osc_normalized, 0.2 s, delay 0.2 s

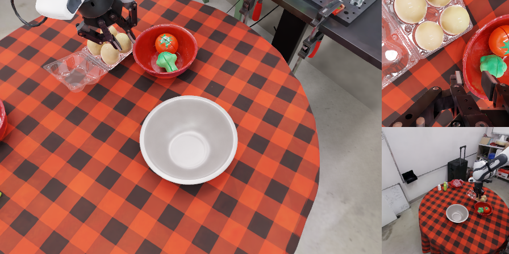R 573 -174 111, -25 10 -96, -90 35 27, 31. Camera 786 261 599, -32 -32 -89, -73 69 1

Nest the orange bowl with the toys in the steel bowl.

[-0.035, 0.018, -0.143, 0.000, 0.000, 0.000, 0.32]
